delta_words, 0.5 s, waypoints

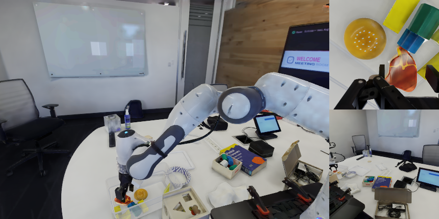R -158 668 576, -2 100 1, -40 0 -92, 64. Camera 720, 1 36 93, 100 -3 0

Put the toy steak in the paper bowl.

R left 11 down 37 away 2 tipaway 0 close 1
